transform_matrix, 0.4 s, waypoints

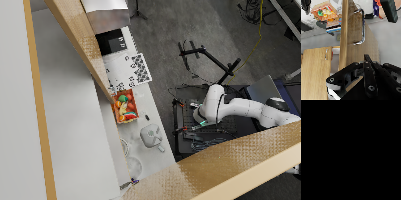R 102 357 683, 85 -6 -53, 7 100 0, 0. Camera 425 383 1474, 0 -33 -94, -100 -1 0
matrix: -0.530 0.070 0.845 0.102 0.036 0.998 -0.059 0.357 -0.847 -0.001 -0.531 0.683; gripper: 0.000

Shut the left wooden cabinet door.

matrix: -0.512 0.050 0.857 0.142 0.029 0.999 -0.041 0.297 -0.858 0.003 -0.513 0.687
